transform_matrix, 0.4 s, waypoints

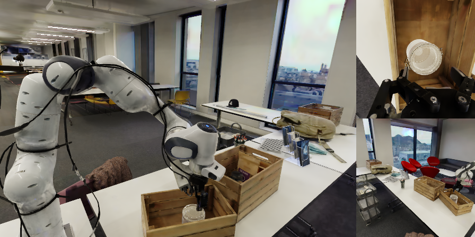R 504 -210 170, 6 17 -98, 35 92 18, 88. Camera 22 -729 705, 57 78 -26, 81 -59 3
matrix: -0.936 0.346 0.059 0.504 0.351 0.922 0.166 -0.210 0.003 0.176 -0.984 0.170; gripper: 0.088

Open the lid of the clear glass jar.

matrix: -0.936 0.346 0.062 0.505 0.351 0.922 0.161 -0.207 -0.001 0.172 -0.985 0.115
